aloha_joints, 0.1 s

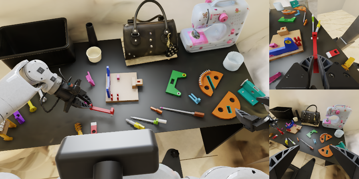R joints 11 57 -7 -130 56 32 48, 254 -409 276, 75 31 -59, 37 -93 -2, 89. L joints 36 -42 -21 -73 -21 -7 -74, 405 137 65, -18 -66 -73, -95 30 -3, 16. Camera 0 -27 856, 51 -4 -86, -7 -100 0
[0.636, -0.737, -0.367, -1.277, -0.374, -0.114, -1.300, 0.18, 0.189, 1.001, -0.124, -2.262, 0.970, 0.562, 0.833, 1.00]

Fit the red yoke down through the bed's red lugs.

[0.619, -0.639, -0.373, -1.531, -0.236, -0.092, -1.173, 0.00, 0.189, 1.001, -0.124, -2.262, 0.970, 0.562, 0.833, 1.00]
